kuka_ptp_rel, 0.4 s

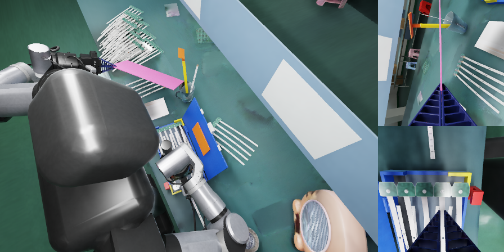R joints -56 -29 76 -123 -50 97 105, 173 -30 78, -1 -7 -100, -100 7 1, 9. L joints 73 38 44 -102 158 52 -101, 120 539 272, 89 -12 -45, -46 -34 -82, 3. Camera 142 -192 969, 19 37 -91, 89 -46 0

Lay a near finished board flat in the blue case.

R: PTP_REL {A1 -2.29, A2 1.17, A3 2.53, A4 1.88, A5 -0.42, A6 -2.05, A7 1.93}
R: GRIP(0.0)
L: GRIP(0.0)
